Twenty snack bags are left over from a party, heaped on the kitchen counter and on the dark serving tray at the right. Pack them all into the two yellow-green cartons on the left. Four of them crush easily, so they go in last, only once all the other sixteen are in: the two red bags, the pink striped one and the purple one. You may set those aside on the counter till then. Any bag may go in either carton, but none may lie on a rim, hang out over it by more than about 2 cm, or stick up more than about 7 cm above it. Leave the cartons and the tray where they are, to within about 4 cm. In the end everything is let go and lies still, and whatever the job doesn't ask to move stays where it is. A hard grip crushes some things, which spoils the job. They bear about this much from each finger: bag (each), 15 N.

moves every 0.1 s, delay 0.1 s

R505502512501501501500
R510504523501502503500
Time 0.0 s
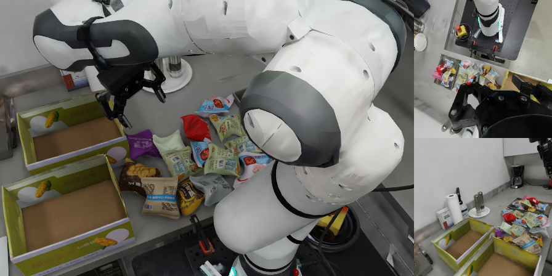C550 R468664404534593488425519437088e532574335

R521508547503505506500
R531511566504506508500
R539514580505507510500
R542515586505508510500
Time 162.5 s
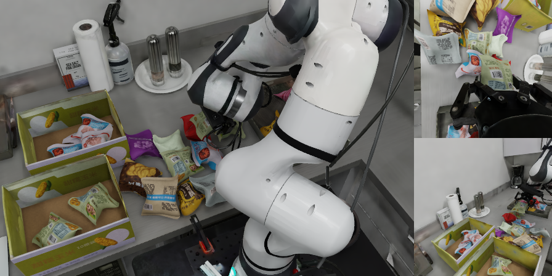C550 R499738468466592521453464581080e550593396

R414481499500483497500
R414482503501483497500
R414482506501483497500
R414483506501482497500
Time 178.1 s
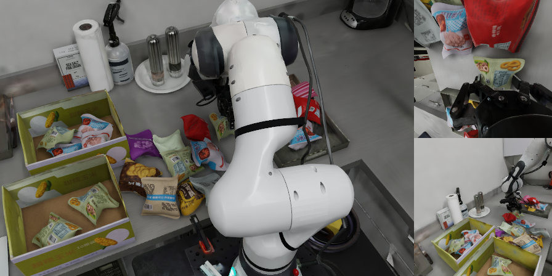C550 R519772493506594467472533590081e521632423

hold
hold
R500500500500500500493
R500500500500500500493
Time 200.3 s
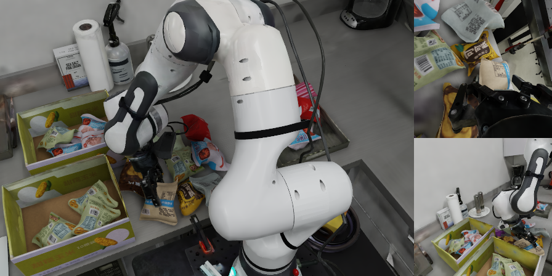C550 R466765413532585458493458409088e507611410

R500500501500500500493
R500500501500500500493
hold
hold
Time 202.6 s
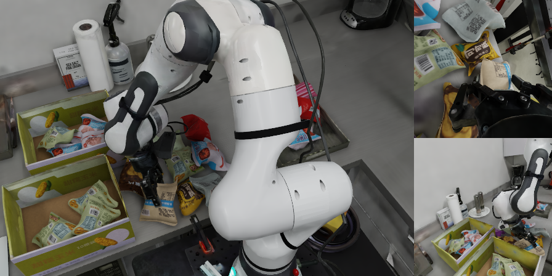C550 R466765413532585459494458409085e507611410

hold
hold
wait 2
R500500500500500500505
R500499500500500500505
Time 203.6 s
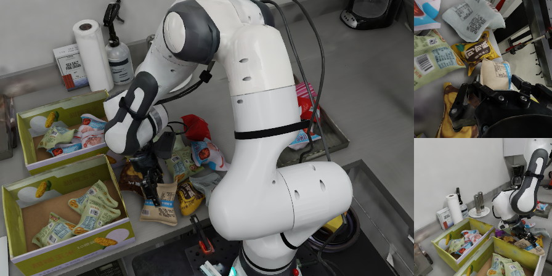C550 R466765413532585459494458409084e507611410

hold
hold
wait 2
R500500500500500500506
R500499500500500500506
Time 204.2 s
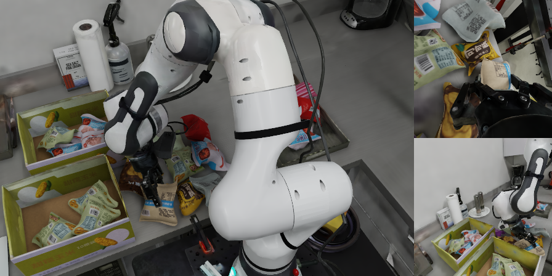C550 R466765413532585459494458409080e507611410

hold
R500500500
R500500500500501500493
R500500500500501500493
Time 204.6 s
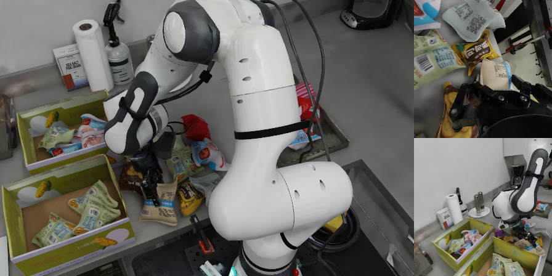C550 R466765413532585459494458409084e507611410

hold
hold
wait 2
R500500500500501500506
R500499500500501500506
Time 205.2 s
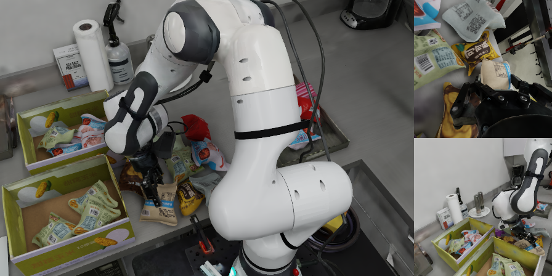C550 R466765413532585459494458409079e507611410

R500500500500500500505
hold
R501500500500500500494
R501500500500500500494
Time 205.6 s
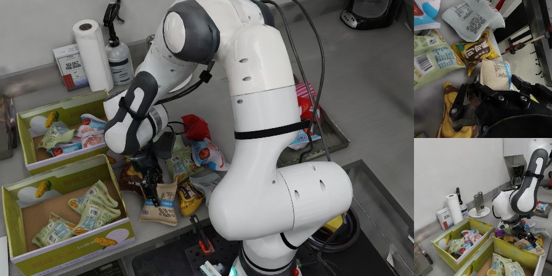C550 R466765413532585458494458409085e507611410

R501500500500500500493
hold
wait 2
R501500500500500500506
R501500500500500500506
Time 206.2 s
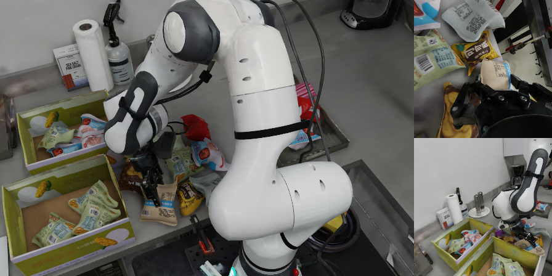C550 R466765413532585458494458409079e507611410

R501500500500500500505
hold
R499499499500500500493
R499500499500500500493
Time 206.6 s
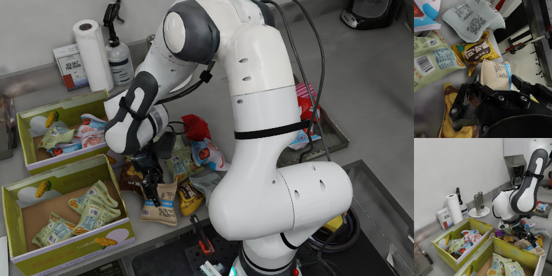C550 R467765413532585458493458409084e507611410

R499500499500500500495
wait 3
R500498500
R500497500
R500492499
R500488499
R500475499
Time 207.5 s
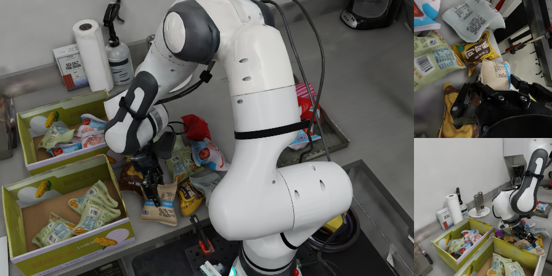C550 R466765413532585458493458409078e507611410

R501464499
R503455499
R506450499
R508461498
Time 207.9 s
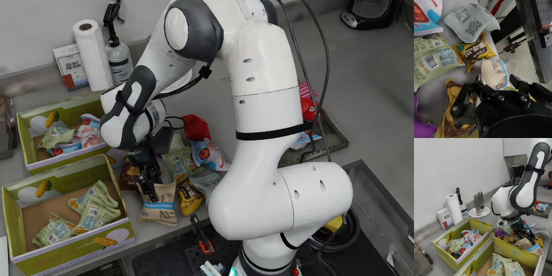C550 R464758414531586459493459409078e508607407

R509474497
R509485496
R508492495
R505495497
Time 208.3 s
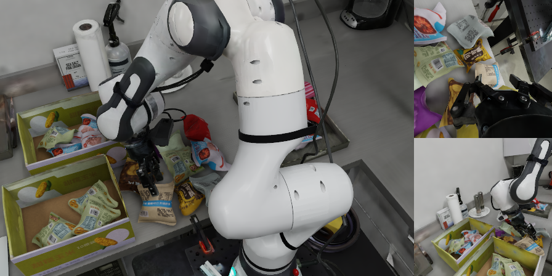C550 R465751414531586459493459409078e510601403

R502496499
R500497501
R499498501
R499499501
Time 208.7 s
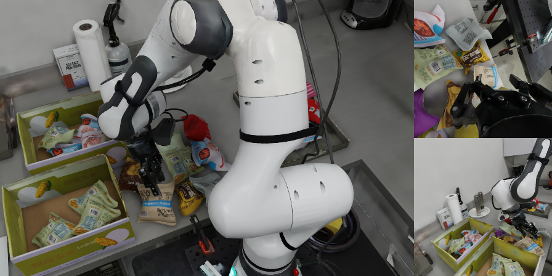C550 R467750413532585458493458410078e511601403

hold
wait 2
R499500501500500500510
R499500501500500500510
R499500501500500500507
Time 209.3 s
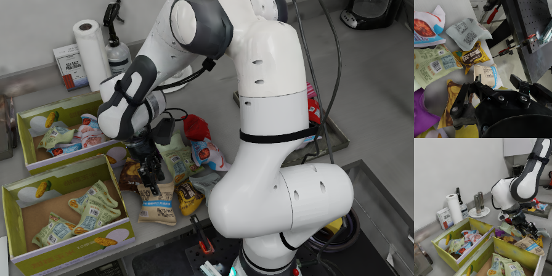C550 R467750413532585458494458409084e511601403

hold
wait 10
R505494507
R509487515
R531485530503503499500
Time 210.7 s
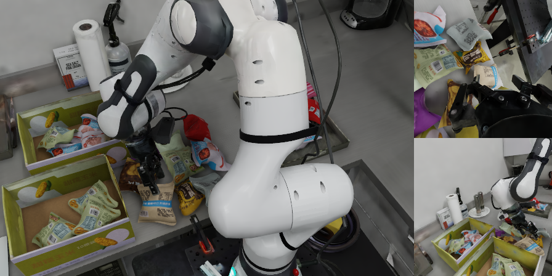C550 R467749414532585458494458410088e512600403

R552486541505506499500
R573492548510514499500
R586498548515520498500
R590504546519523498500
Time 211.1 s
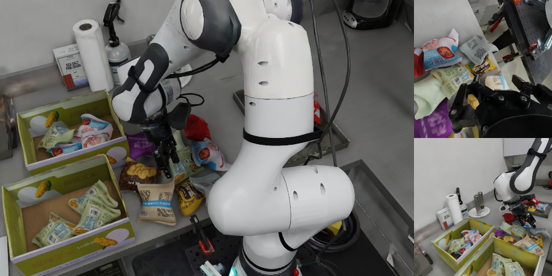C550 R480745426529586459485462409088e517597401

R590506543521525497500
R587507540522526496500
R584507539523527496500
R583507539523527496500
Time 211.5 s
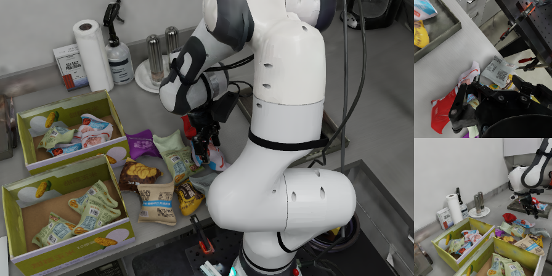C550 R508747441523592469461479410088e527593398

R582507540522528496500
R582507540522528496500
R581508541522528496500
R580509542522528497500
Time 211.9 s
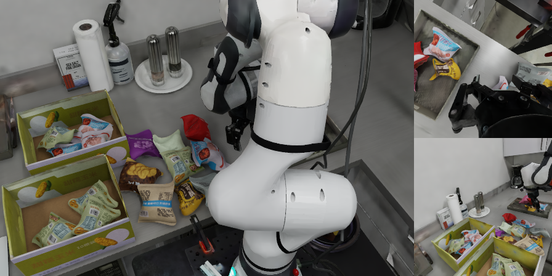C550 R535748455520596483436500423088e534592398

R579512542521528497500
R576515543520527497500
R574518544519526497500
R559519537516521498500
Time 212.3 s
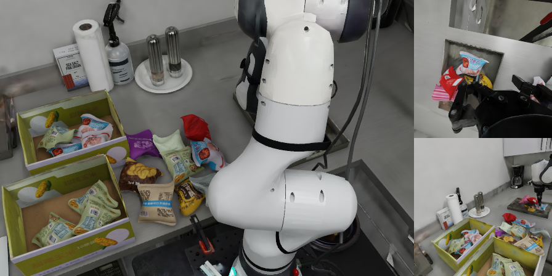C550 R561748467521598498418516446088e540594399

R546519531513516498500
R525517520508510499500
R510515512505506499500
R501513507503503500500
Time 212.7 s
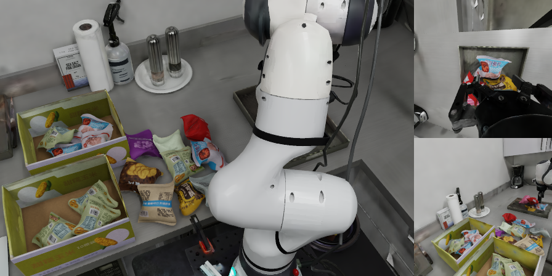C550 R575750475523597505411523461088e543598403

R499511504503502500500
R499510502
R499510502
R500509500
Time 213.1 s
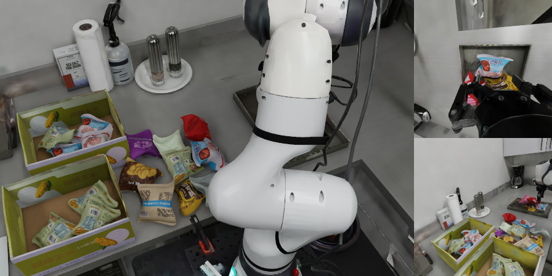C550 R575750476523597506410524463088e544599404

R500507500
R501503501
hold
R500498501
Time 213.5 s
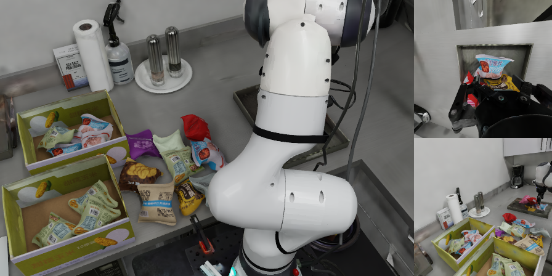C550 R575753476523597507410524464088e544601406

hold
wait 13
R501502498
R502505498
R503507498
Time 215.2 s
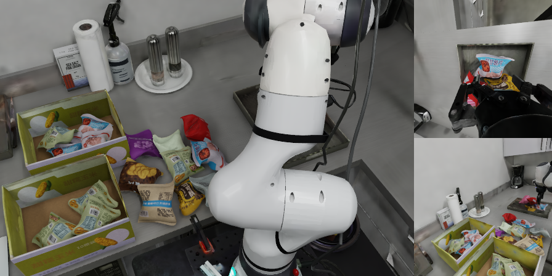C550 R575753476524597507410524464088e544601406

R503510498500501500500
R503512499
R503515500
R502517501501501500500
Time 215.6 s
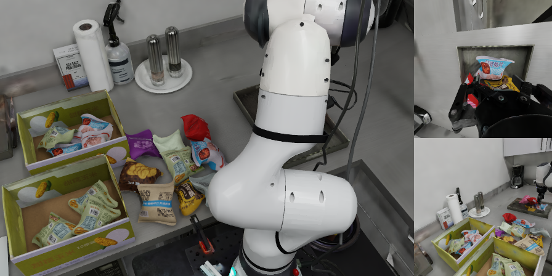C550 R576753475524597506410524465088e544601406

R503518502
R503518503
R503516504501501500500
R503516506
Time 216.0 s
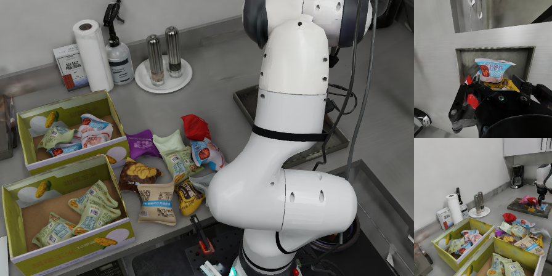C550 R577756474524597506409524466088e544603407

R504516507
R504517508
R504518508
R504519509
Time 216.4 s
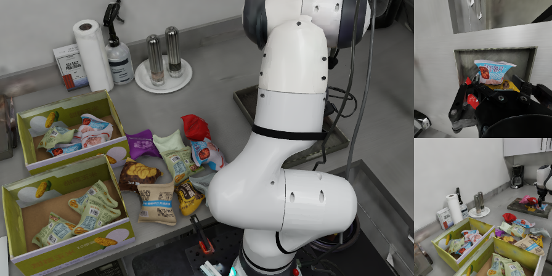C550 R577758473524597506409524467088e544604409

R504519509
R504519509
R505519509
R505519508
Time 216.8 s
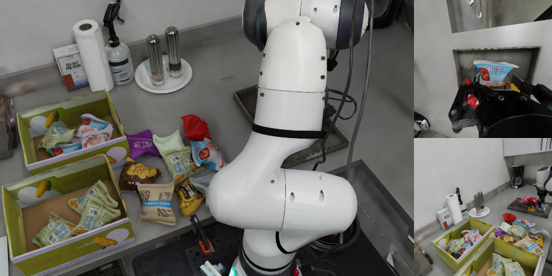C550 R578761474524597506409524467088e544606410

R505520508
R504520508
R504520508
R504519508
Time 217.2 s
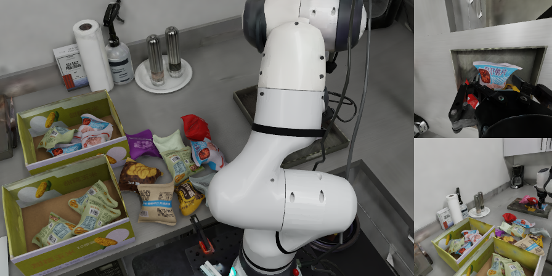C550 R579764474524597506409524467088e544609412

R504519508
R505519508
R505519508
R504518508
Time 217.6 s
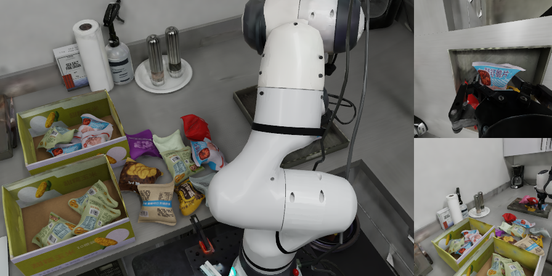C550 R579767474524597506409525467088e544611414

R503515507
R502513506
R502512506
R501511505
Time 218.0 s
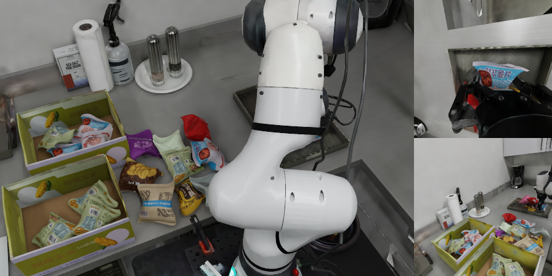C550 R580768475524597506409525467088e544613415

R501510505
R502509505
R502507503
R501504502
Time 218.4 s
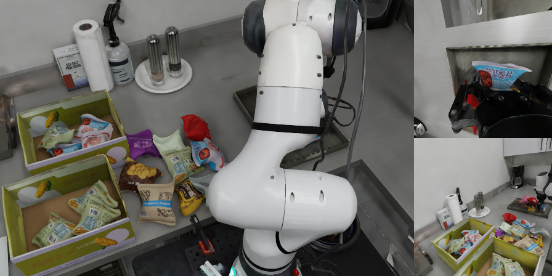C550 R580770476524597506409525467088e545614416

hold
hold
hold
R499498500
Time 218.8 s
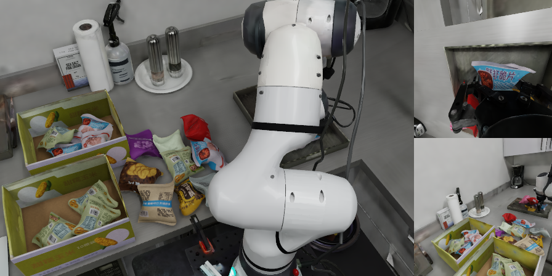C550 R580772476524597507409525467088e545616416

R499498500
R499498499
R499498499
R499498499
R499498499
R499498500
R499498500
R499498500
R499498500
R499498499
R500498499
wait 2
R500499498
R500500498
R500500498
R500499498
R500499498
hold
R500500499500500500494
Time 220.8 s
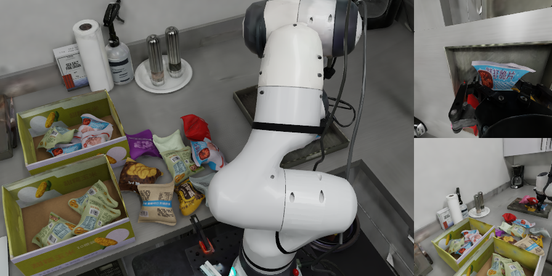C550 R580771476524597507409525467088e545615416

R500500499500500500494
hold
hold
hold
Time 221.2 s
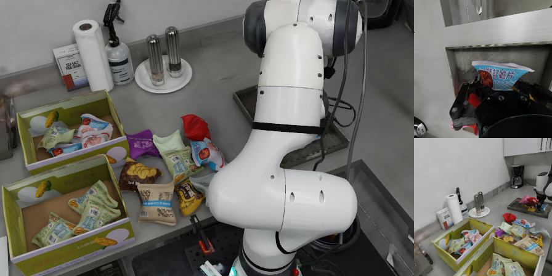C550 R580771476524597507409525467081e545615416

hold
hold
R500501500500499500505
R500501500500499500505
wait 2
R501501502500500500494
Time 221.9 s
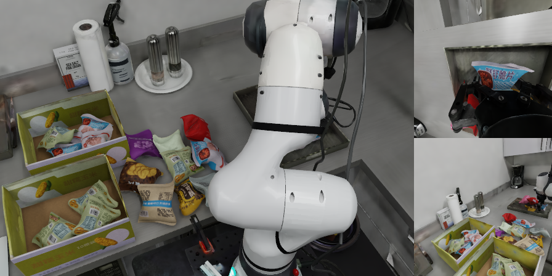C550 R580771475524597507409525467087e545615416

R501501502500500500494
hold
hold
hold
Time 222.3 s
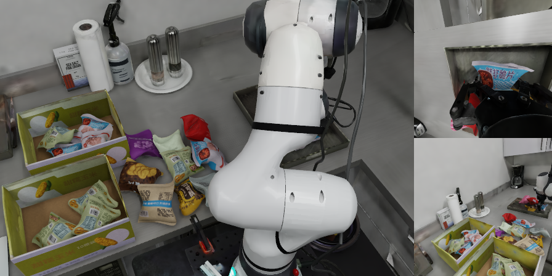C550 R580771476524597507409525467080e545615416

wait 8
R500501500500500499506
R500501500500500499506
hold
hold
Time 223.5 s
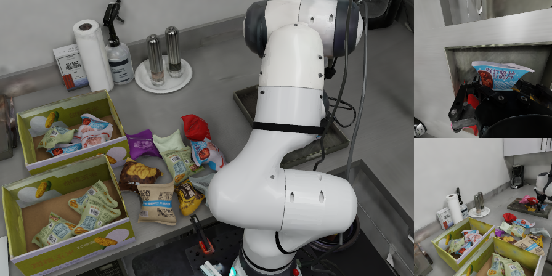C550 R580771476524597507409525467087e545615416

R499499500500500500493
R499499499500500500493
hold
hold
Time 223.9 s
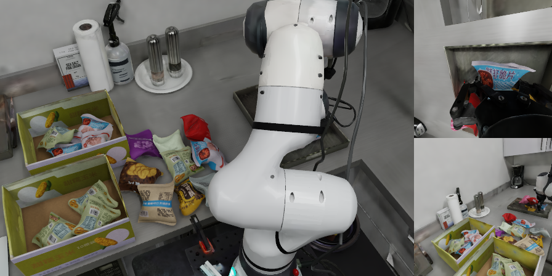C550 R580771476524597507409525467080e545615416

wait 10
R500499499500500500506
R500499499500500500506
hold
R501498502
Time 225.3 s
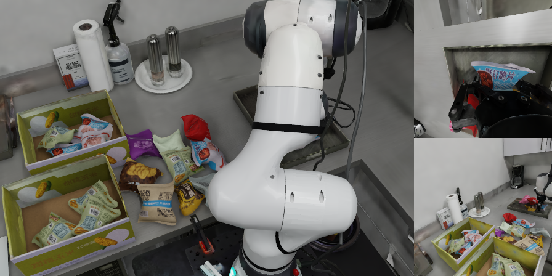C550 R580772475524597506409524466086e545615416

R502498502501500500494
R502498502501500500494
R501498502501500500495
hold
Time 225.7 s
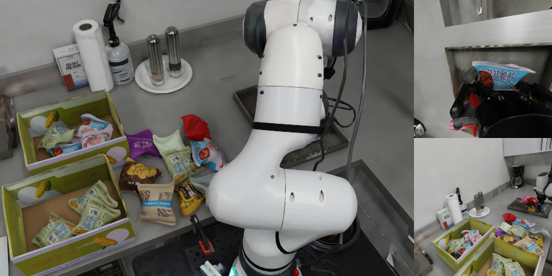C550 R580771475524597507409525467080e545615416

hold
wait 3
R500498500
R501497499
R502494496
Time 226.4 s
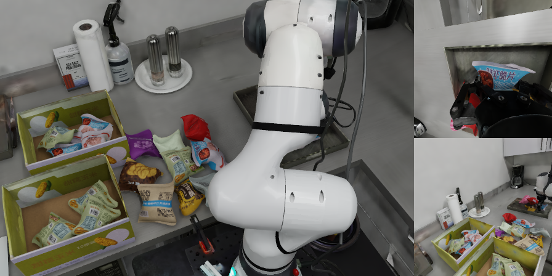C550 R580771476524597507409525467079e545615416

R503491493
R505484488
R506479484
R507469481
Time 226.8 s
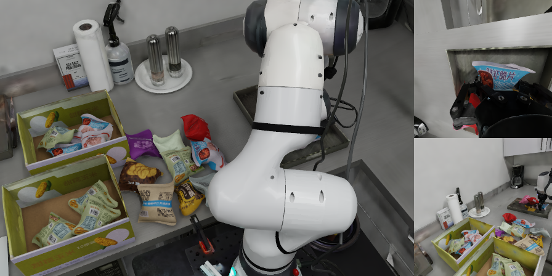C550 R581769474524597507409525468079e545613415

R507461479
R505451482
R503444485
R502448488
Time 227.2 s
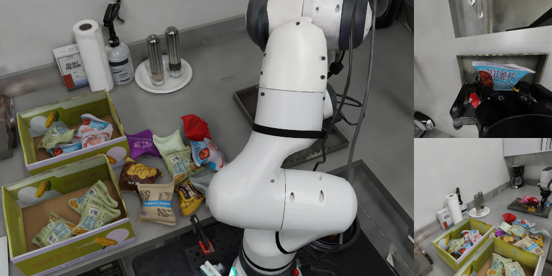C550 R583760470524597509408525469079e545605409

R502455490497498500500
R500470491497498500500
R500484492497498500500
R500494493497498500500
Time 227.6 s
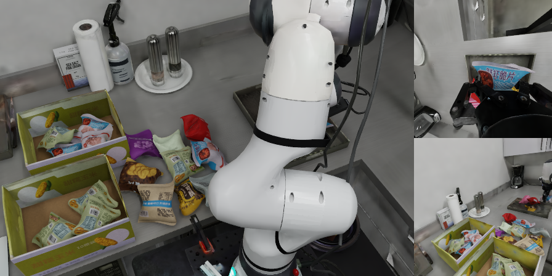C550 R583747469524597509409526469079e545596401

R501499495497498500500
R502499497497498500500
R502499498497498500500
R503498499
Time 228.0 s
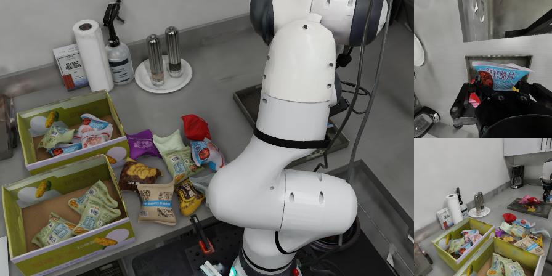C550 R583747468524597508409525468079e546595400

R503497501
R503498502
R502499502
hold
